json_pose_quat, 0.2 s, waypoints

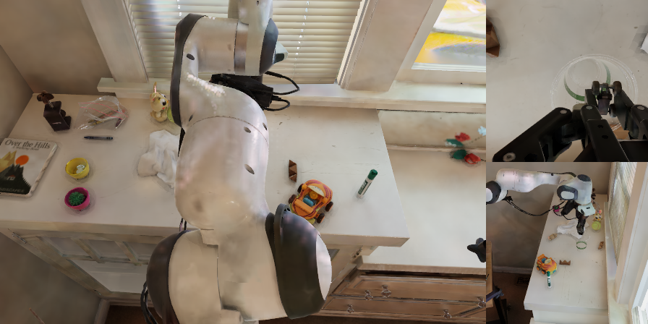R 712 -183 139, 1 2 -100, 55 83 2, 24. Camera 147 5 775, 55 -18 -82, -30 -95 0
{"arm": {"position": [0.712, -0.183, 0.139], "rotation": [0.001, 0.289, 0.957, 0.012], "gripper": 0.024}}

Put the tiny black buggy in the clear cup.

{"arm": {"position": [0.715, -0.189, 0.142], "rotation": [-0.003, 0.289, 0.957, -0.001], "gripper": 0.000}}
